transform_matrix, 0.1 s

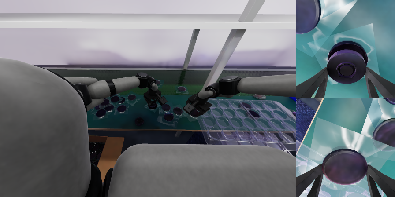R 408 -210 71, 1 -1 -100, 82 57 0, 62. L 510 39 35, 0 1 -100, -65 76 1, 54. Base. Camera 62 62 527, 70 1 -71, 1 -100 0
right matrix: -0.569 0.822 0.006 0.408 0.822 0.569 -0.007 -0.210 -0.009 0.001 -1.000 0.071; gripper: 0.062
left matrix: -0.762 -0.648 0.004 0.510 -0.648 0.762 0.011 0.039 -0.010 0.005 -1.000 0.035; gripper: 0.054
base: 0.000 0.000 0.000

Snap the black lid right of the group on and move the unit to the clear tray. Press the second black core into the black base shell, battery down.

right matrix: -0.569 0.822 0.005 0.408 0.822 0.569 -0.007 -0.210 -0.009 0.001 -1.000 0.071; gripper: 0.055
left matrix: -0.764 -0.645 0.003 0.509 -0.645 0.764 0.011 0.038 -0.009 0.007 -1.000 0.034; gripper: 0.043
base: 0.000 0.000 0.001
